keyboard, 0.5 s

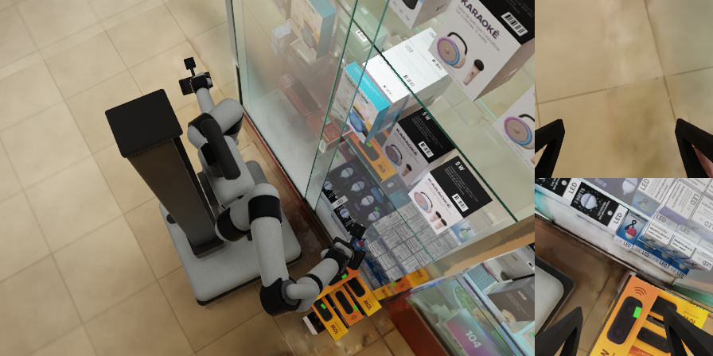R 280 1566 295, 27 91 32, 86 -8 -50, 65. L -318 1753 1076, -19 82 54, 94 0 33, 89. Base. Camera 1554, 0 94 34, 100 0 0

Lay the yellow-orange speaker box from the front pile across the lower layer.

R> d35 r72 w108 q27 l5
